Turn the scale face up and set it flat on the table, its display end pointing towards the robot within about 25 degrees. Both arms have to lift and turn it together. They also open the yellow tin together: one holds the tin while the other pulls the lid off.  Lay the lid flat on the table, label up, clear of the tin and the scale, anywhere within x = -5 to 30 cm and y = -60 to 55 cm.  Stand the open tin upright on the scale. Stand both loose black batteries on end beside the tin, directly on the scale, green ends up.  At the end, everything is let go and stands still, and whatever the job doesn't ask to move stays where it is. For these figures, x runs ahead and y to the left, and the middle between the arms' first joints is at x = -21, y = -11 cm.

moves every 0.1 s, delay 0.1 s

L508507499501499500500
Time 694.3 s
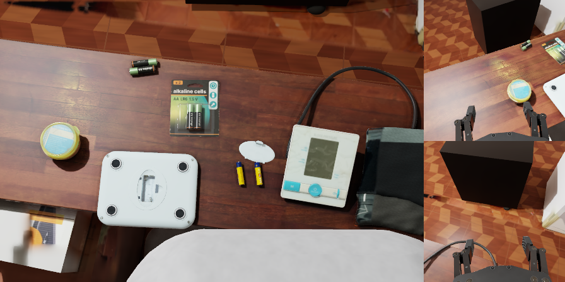C576 R595674336483559579598500522073e587664212 L405674291536556575590500457073e426648176

L515514498
L530528497502498498500e526495483
L540538496504497498500e535493479
L542546496503498497500
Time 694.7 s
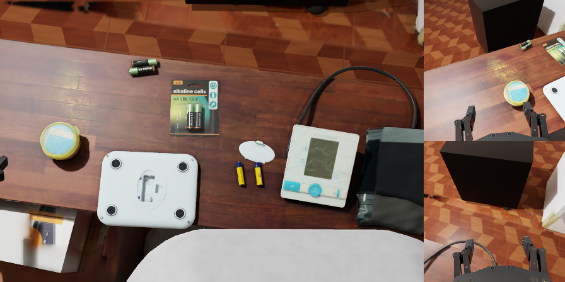C576 R595674336483559579598500522073e587664212 L412682291533553578592501460073e433648173

L536548501502498497500
L521538505
L512527507e497502502
L503513505e492498500
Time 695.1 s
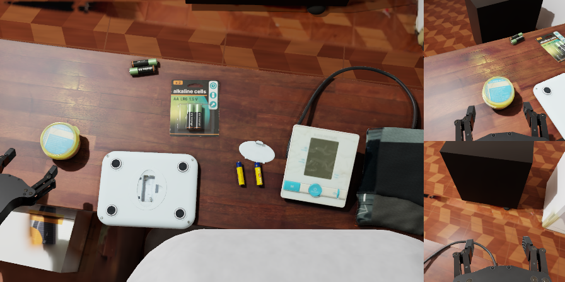C576 R595674336483559579598500522073e587664212 L423698292533550580593500462073e443649171

L503505500
hold
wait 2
L502505504
L505510509
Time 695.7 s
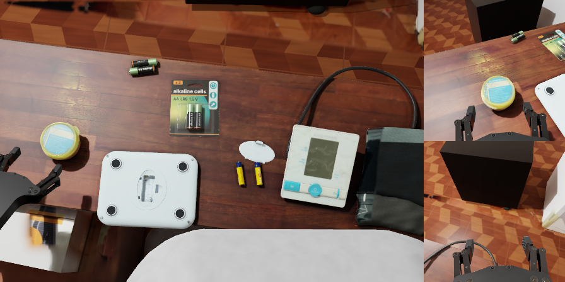C576 R595674336483559579598500522073e587664212 L424701293533550580593500462073e441649172

L508515518
L510516524
L509513522e490508513
L507510517e489505509
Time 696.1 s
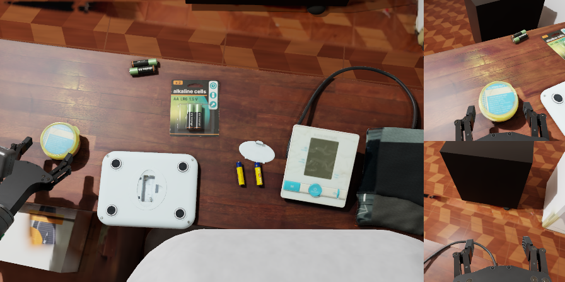C576 R595674336483559579598500522073e587664212 L427706300533550580593500462073e440653176

L505509511
L504507510
L502504506500499500479
L501502503500499500479
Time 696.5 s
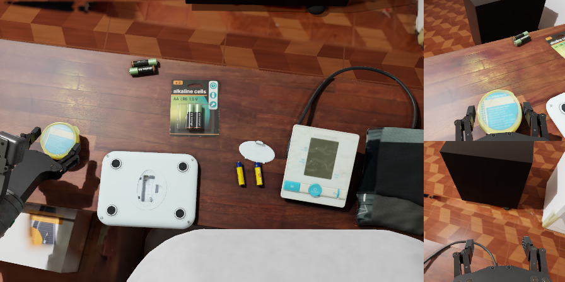C576 R595674336483559579598500522073e587664212 L429709304533550580593500462070e437655179

L500502500500500500485
L500501500499500500485
L500502500499500500485
hold
hold
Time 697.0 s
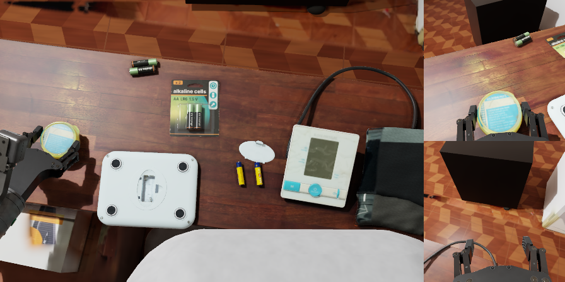C576 R595674336483559579598500522073e587664212 L429709305533550581593500463067e437655179

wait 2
L498495499
L496488500
L484488502
L473491505
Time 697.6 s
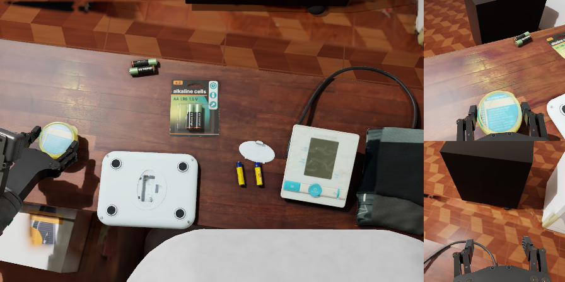C576 R595674336483559579598500522073e587664212 L428707304533551580593499462067e436655179

L474500504
L482505504
L492505503
L496503503
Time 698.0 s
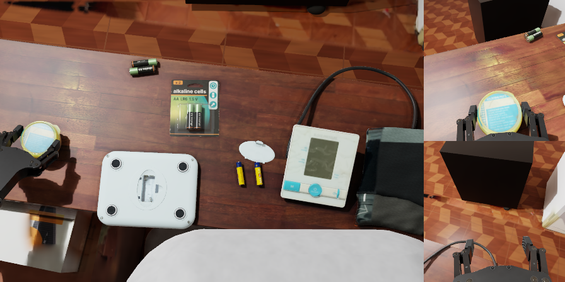C576 R595674336483559579598500522073e587664212 L420709305533551580593499462067e432655182

L498502502
hold
hold
hold
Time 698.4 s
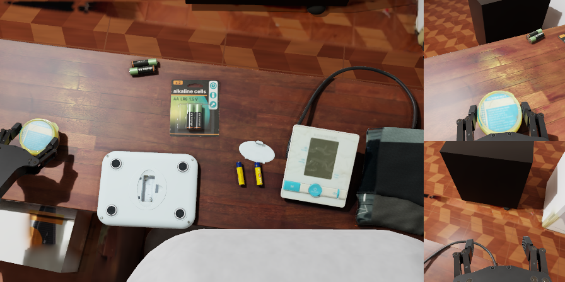C576 R595674336483559579598500522073e587664212 L419709306533550580593500462067e432656183

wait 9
R492501497500495500500 L500501499500500500514
R484503494500491500500 L500501499500500500507
R471507487499483499490 L500499499500500500505
R459510482498477499490 L500493499
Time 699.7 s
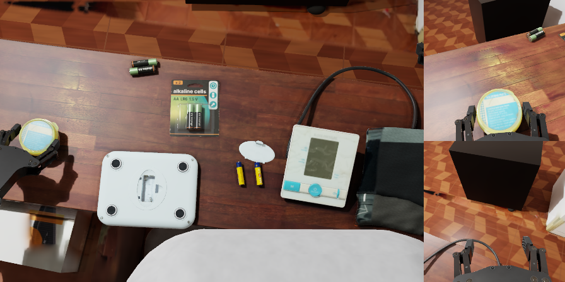C576 R589674334475558577595499531071e590663211 L419710306533550580593499462071e432656183

R453512479498472498485 L499489499
R448513477498469498490 L499487498
R447513476498469498485 L499484498
R447512477498469498489 L499481497
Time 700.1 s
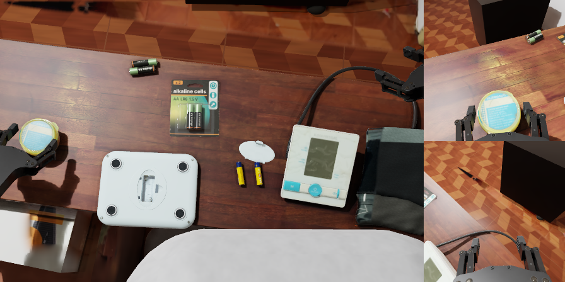C576 R569678325447561560574499567054e600658210 L419707305533550580593500462072e432655181

R447511477499469498485e532481522 L500481496
R448511477499468498490e531480529 L502482496500500501500
R452515475499468497486 L506487496498500501491
R450513475499468498491 L510490496497500502491
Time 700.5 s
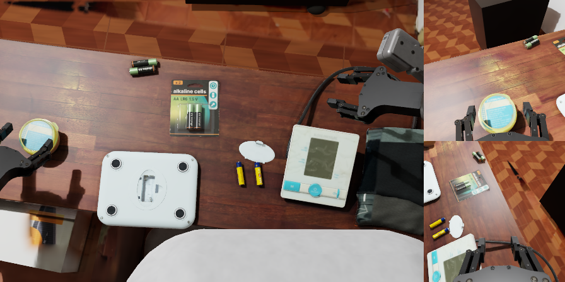C576 R547682315428563529537499593036e610652218 L419701303532551579593500462071e432653179

R452515474499469498487e505490541 L514494496496499502482
R453516473500469498492e501490543 L519497495496500502487
R458520470501468497489 L523500495495500502478
R457520469501468498493 L524502494494500502484
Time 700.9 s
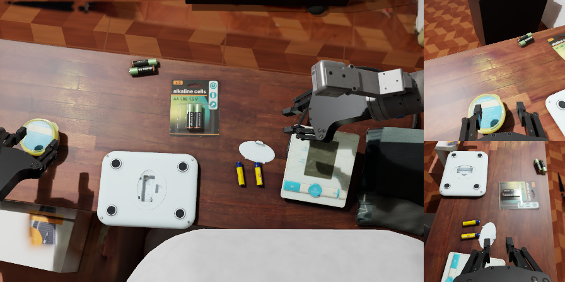C576 R528689303424565494491499600022e610649235 L425700301530558576593501463050e433652177

R458522467501469498490 L525504494494500502478
R461524466501469497493 L524506494494500502485
R462525464501468497494e476482553 L522509494494500501481
R462525464501468497500e466482553 L519510494495500501487
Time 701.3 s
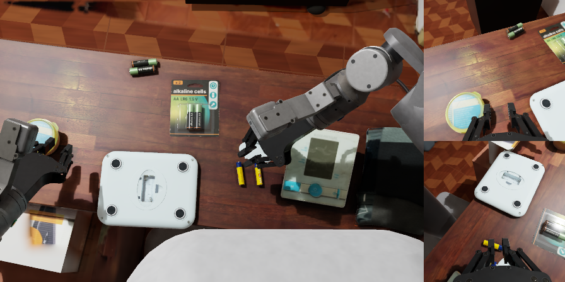C576 R511698288436566462448499586011e603646252 L433703299527566570593500464024e435651175

R467524468502471497500 L516510495496500501487
R470521472502474497500 L514510495497500501493
R479516480501481498493e465488528 L511508496498500501495
R486510487501487499493e474488520 L510506496498500500500
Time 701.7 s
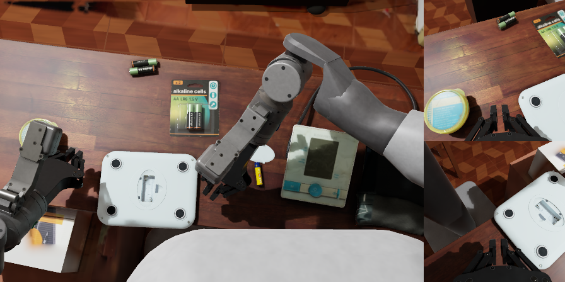C576 R497707275456569442419499559005e589642268 L439708297525570566593500464008e436651175

R496506496501494498500 L507504498498500500494
R498502499 L505502499
L503499500
Re501493505 L501498501
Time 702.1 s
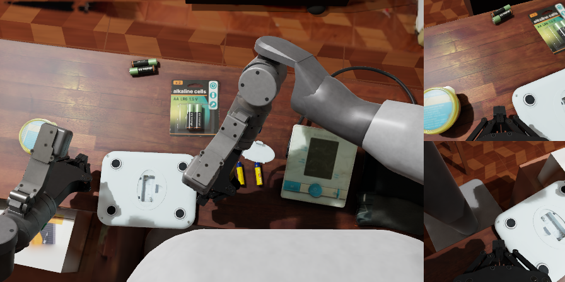C576 R495709273462570439415500552000e583639273 L441710295525572565593500464000e437651175

Re501493505 L501498501
R502501501 L501498501
L501497501
L500497501
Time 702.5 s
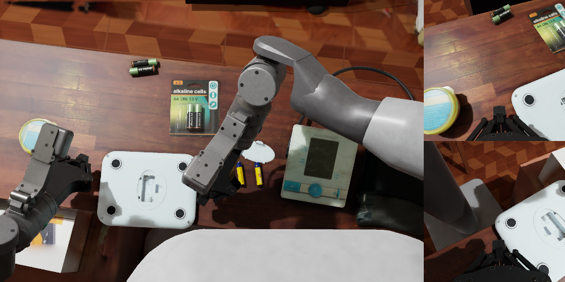C576 R495709273463570439415500552000e583638274 L441710295525572565593500464000e437651175

L500498501
hold
hold
hold
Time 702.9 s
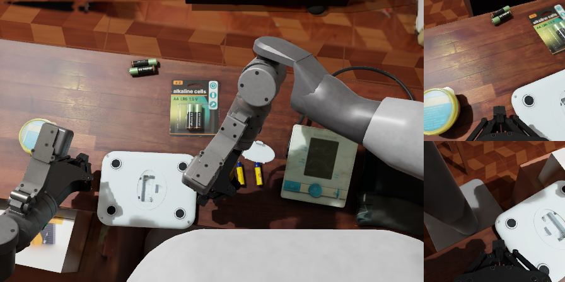C576 R495709273463570439415500552000e583638274 L441710295525572565593500464000e437651175

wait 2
R503505500 L503505499
R506510499 L506511498
R505517499 L507518498
R501521498e493495506 L505521498
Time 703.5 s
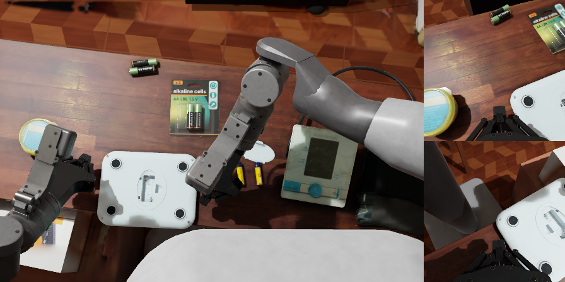C576 R496712274462570439415500552000e583638274 L443712295525572565593500464000e438651175

R494514498e489491510 L507514499
R493507501 L510507500
R490502497 L509502506500506500500e485502507
R489501491 L506500510500511500500e472503514
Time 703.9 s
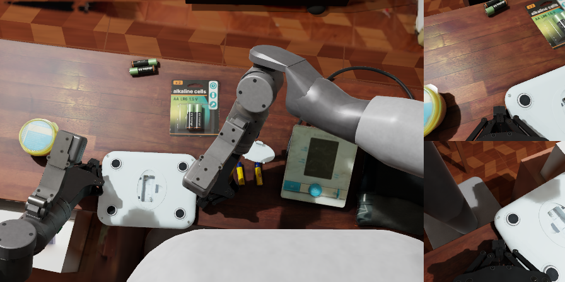C576 R494717273463570439415500553000e580636276 L445717295526572564593500463000e438652176

R485501485e494493506 L505500515501518501500
R480500479e491493507 L506501518501524500500
R478499480501504500500 L508501518499523500500
R475499482501510501500 L509501517499519501500
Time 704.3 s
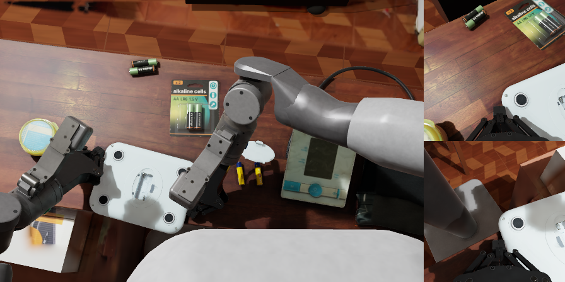C576 R490717268463570439415501552000e578635277 L447717301541572556580500440000e424653184

R500500500500500500500 L500500500500500500500
R500500500500500500500 L500500500500500500500
R501505516502508497500 L502502499499503500500
L501501503
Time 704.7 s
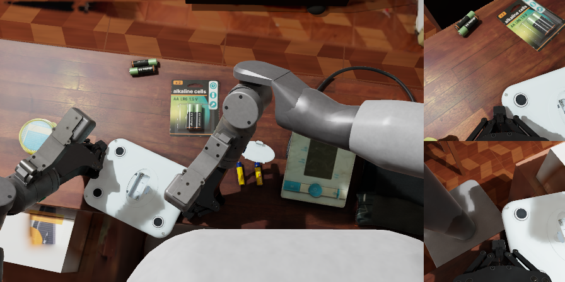C576 R488717268460571442418501558000e579635277 L448716303545572552575500434000e419654189

hold
hold
hold
hold
hold
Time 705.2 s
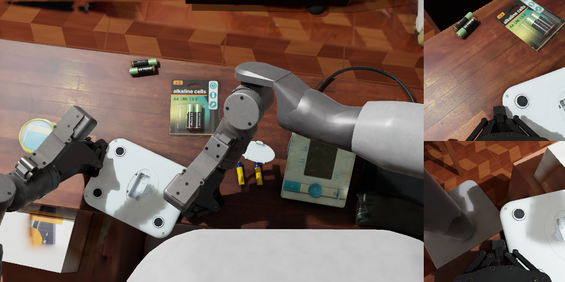C576 R488717269459571442419501559000e579635277 L448717303546572552574500433000e418654191

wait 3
R499498498
R497496496500499501500 L500500501
R494497493 L501500502
R491499490500498502500 L501500502
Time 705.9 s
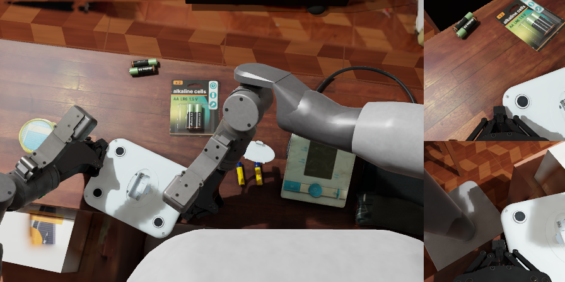C576 R487717268459571442419501558000e579635277 L448717304546572551574500433000e418654191

R488499489500501502500e497498502 L503500503499503499500
R487500490500505501500e500498501 L505500505499506500500
R484500490501509499500 L509500508500511500500
R479499488501512499500 L513500509500515500500
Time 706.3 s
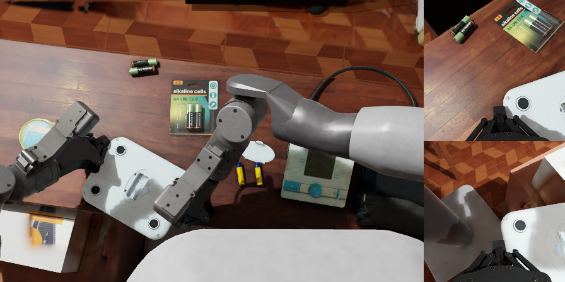C576 R483717264456571444422500562000e579635277 L450717306549573548570500428000e416654195

R475499487501513500500 L515501508499517500500
R475498488501513500500 L516501507499517500500
R474497491500514501500 L517501506499516500500
R474497492500514501500 L518501504499516500500
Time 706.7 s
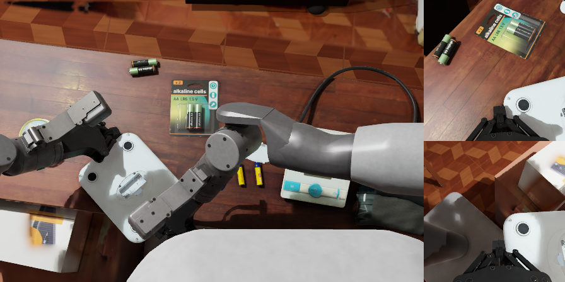C576 R473717259448572455435500576000e580638274 L455717309559573535551500414000e410654207

R475498493501514500500 L519500501499517500500
R473498494501514500500 L520501499499518501500
R471497497500514500500e491519484 L521501497499518501500e489492529
R472497499500515500500e489521483 L521501495499518500500e488490529
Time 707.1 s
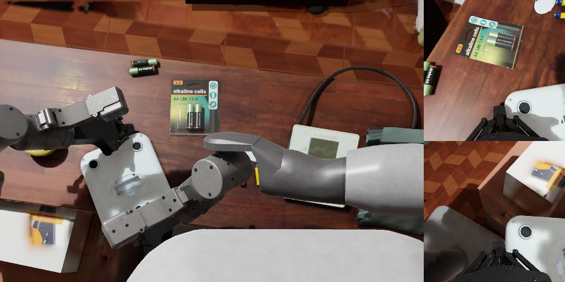C576 R463717257440573467451500587000e579644270 L463716310565574520529500404000e407654218

R472498501500515500500 L520501491499518501500
R473498503500515499500 L521501490499518501500
R478498505501513500500 L519501491500515500500
R484498505501510500500 L515501492500512500500e492490519
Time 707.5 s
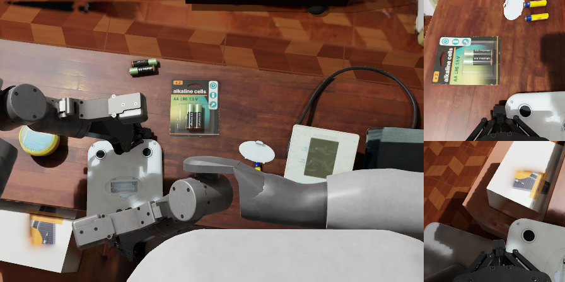C576 R453717257436574480470500596000e574651264 L470717307567574503504500400000e405652229

R492499503500505500500 L508501494499506500500e491489513
R496499501 L500501497
hold
hold
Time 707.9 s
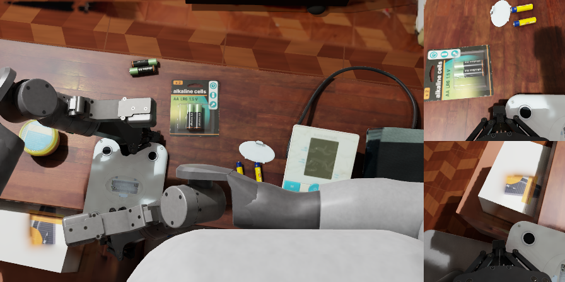C576 R450716258435574484476500597000e572653261 L473717306567574497496500400000e403650233

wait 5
R500500499 L500501502
R499500497 L500501505
R504494497 L497492505
R509489497 L495482506e485483507
R517479497 L485473503504497499514e473471495
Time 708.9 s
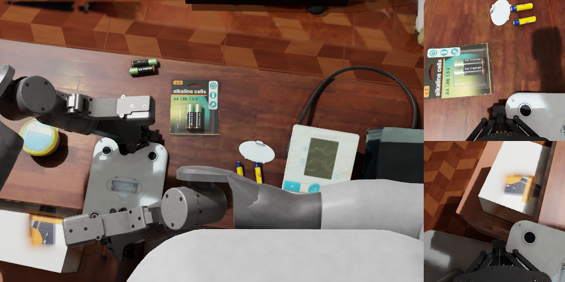C576 R451715258435574485477499597000e574653261 L473715306567574496496498400000e402648233

R522472497 L476470497507495499507
R527473504505496504514 L466476481512489496510
R530476511510493507507 L462485472515485494500
R521488508507495504505 L473495472508491497500
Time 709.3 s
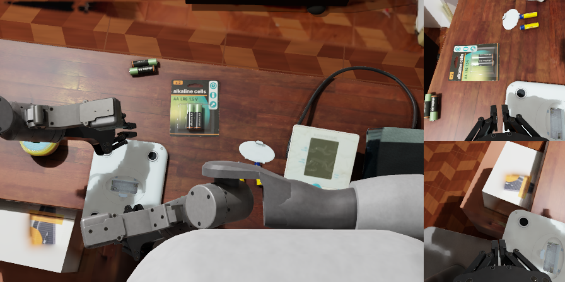C576 R460706259432572487475494597005e584649262 L462704305570570516510513401010e390633223

R523491512510493507504 L479498474507492498511
R516494507508494506507 L482493479510491497510
R527496515511493505505 L475492468513489496507
R516493507508493505500 L480494474509491496500e513496444
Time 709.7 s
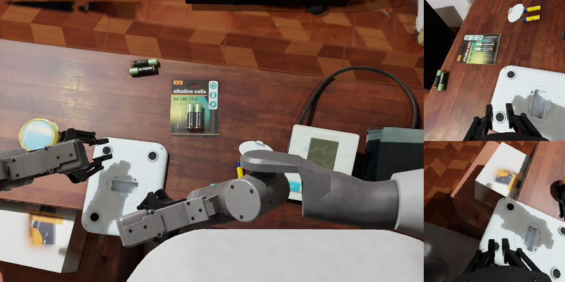C576 R468702265426567491468478592012e596643263 L452701296569563536524526407021e384616208

R523497515511494505507e525489492 L477496466514487499508e531505422
R524492518518489510507e529487489 L477490463524483501508
R526496521520490510509 L487495455524482504509
R520499520521490509506 L497499457524484509505
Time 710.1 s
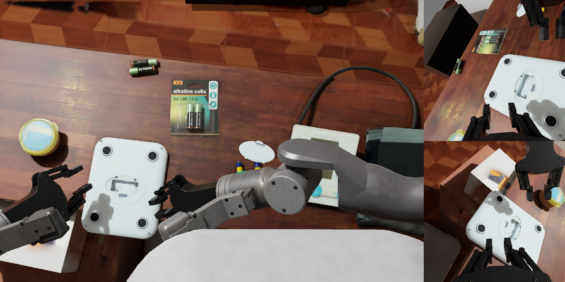C576 R476699272420559496462454580019e605638260 L443700283559550563539551423029e398616179

R512503515522490507506 L508499459525486510506e589512439
R506506514523492506500 L510502460524486511500e597516452
R500506510523492506505 L509504464524485512505
R500508510523492505500 L510506465524486513500
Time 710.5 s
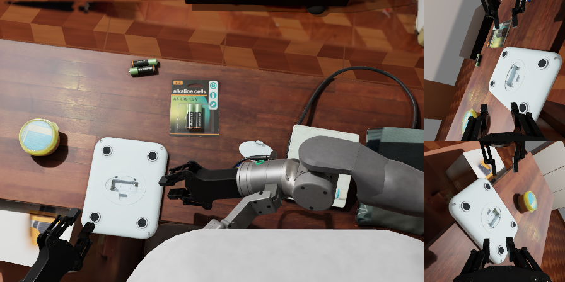C576 R480699280413549504460426553026e609635259 L445700266538531587537581455036e430620157

R498508509523492505505 L513515475522488515500
R497508508523492505500e495508497 L514525486518489519500
R498507507519493505500e495508497 L515528498515491519500e508536517
R498506506515495505500 L516530503513493519500e499539521
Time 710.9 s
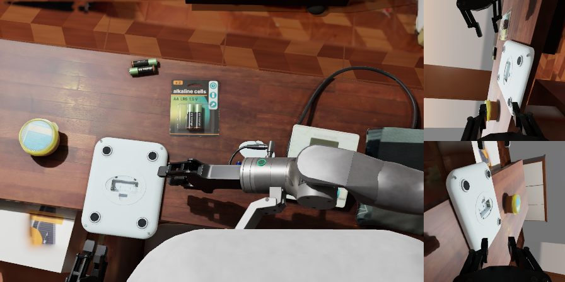C576 R479701285409539509463409519030e608637259 L450707256518510598518597487038e449629156

R498504504511496503500 L515524503509497514500
R499505501507497501500 L510517503506497508500
R500503500504499500500 L504507503503498504500e497511508
R500502498 L502502502e492503503
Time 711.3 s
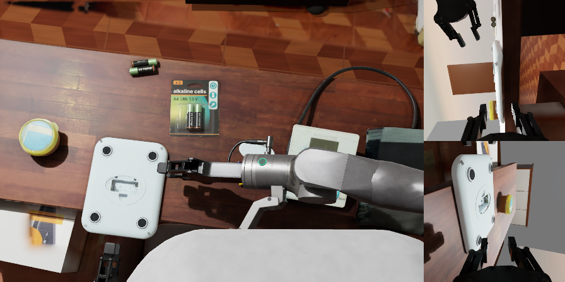C576 R479702288406534511466406504030e606638259 L454715257511501599500600499038e450640163

R499501497
R499501496
R500502497 L499499501
R500501497 L498499501
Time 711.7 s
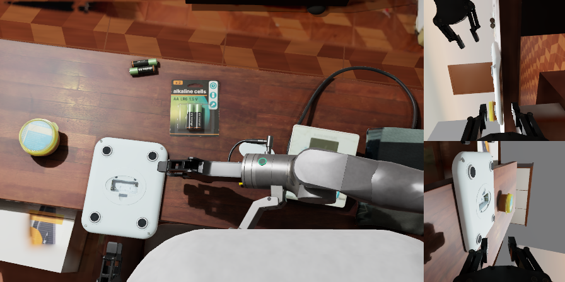C576 R479702288407534511466406503030e606638259 L455715257512501599500600499038e448641163

R500501497 L499499501
R500500498
hold
hold
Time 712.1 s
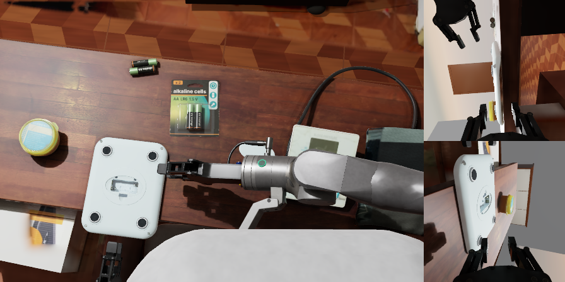C576 R478702287407534511466406503030e606638259 L455715257512501599500600499038e448641163

hold
L500500507
L500500514
L501499519e487506506
L502499521500501500500e484507507
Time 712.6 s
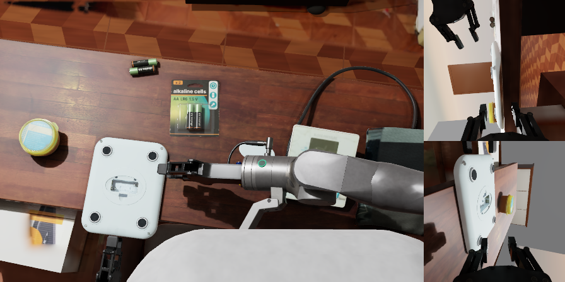C576 R479703287407534511466406503030e606638259 L454716261511501599500600499038e448642164

L507499519
L505499516
L502500509501500500462
L501499503501500500462e494502502
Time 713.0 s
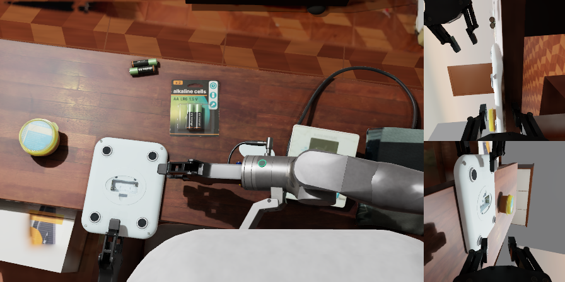C576 R479703287407534511466406503030e606638259 L456715268512501599500600499032e444644166

L501501500500500500475e494500501
L502500499500501500488
L502499500500501499488
L501499500500500499488
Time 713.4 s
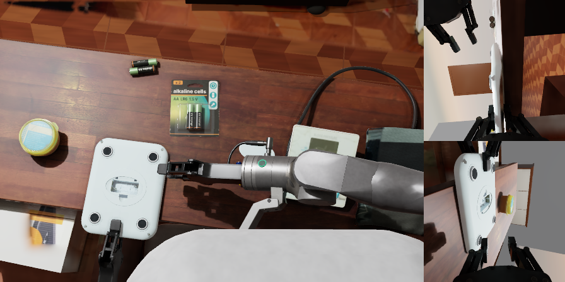C576 R479703287407534511466406503030e606638259 L456716268512501599500600500014e443644167

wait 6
R499501500 L500496500499500494490
R498501501 L499493500499500488490
R497501501 L498489500498501484490
R497502501 L497488500498501481490
R492504502499501500500 L497489500498500484490e486492497
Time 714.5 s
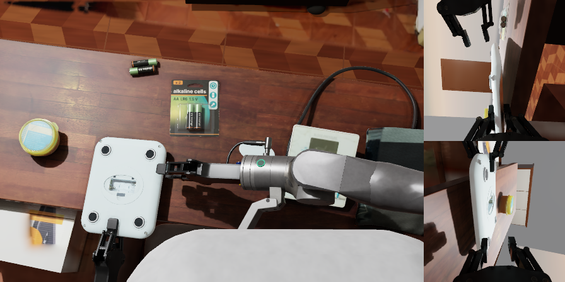C576 R478703287407534511466406503030e605639259 L455713268512501599520598497014e441642165

R486506502 L497492500498500488490e487494498
R482506502 L501496500499502493490
R481506503
R483505504
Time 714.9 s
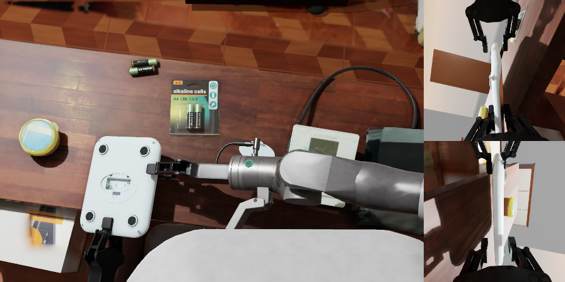C576 R473705288407534511466406504030e601641261 L454710268512501599534594495014e437640164

R485504503
R492503503500501500470
R497501501500500500470
R500500501500500500482
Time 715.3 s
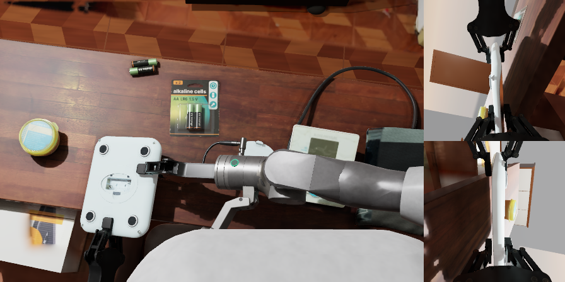C576 R468707288407534511466406504017e597643262 L454710268513501599534594495014e437640164

R500500502500500500487
R500500501500500500487
R500500501500500500487
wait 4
R499491501500500495490 L500492500500499495490
R498482501499500490490 L500485500499499490490
R497470501499500487490 L500475500499500487490
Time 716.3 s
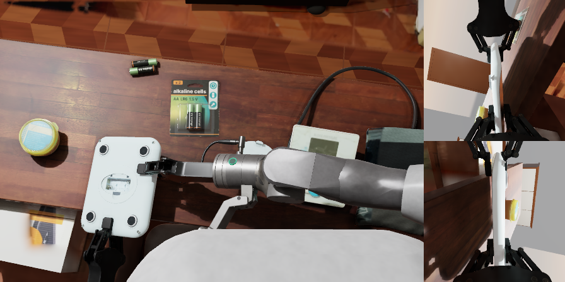C576 R468705288409539511461408505014e597642263 L454709268512501599539592494014e437639164

R497466501499500485490 L500470500499500485490
R496467501499499484490 L500473500499500484490
R495472501499499483490 L500478500499500483490
R494477502500499481490 L500483500499499481490
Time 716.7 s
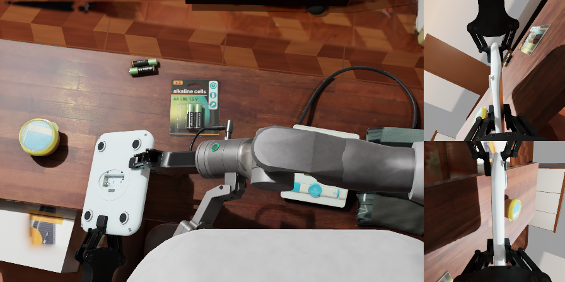C576 R467694289420560509441420508014e596634270 L454700268512501599559580492014e434632160

R493481502499499480490 L500487500498499480490
R492484503499499479490e461484524 L500489501498499479490
R492485503499499478490e454483522 L499490501498499478490
R491487502499499477490 L499491500498499477490
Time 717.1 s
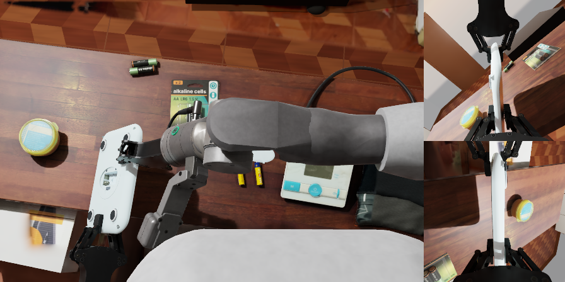C576 R465687289442581506419442510014e582627280 L455696268512501599581558490014e431629159

R490488503499499476490 L499492500498499476490
R489490503499499479509 L500494501498499475490
R489492503499499483500e450463509 L500495501498499475490
R488494503500499490514e465465506 L500497501498499475490
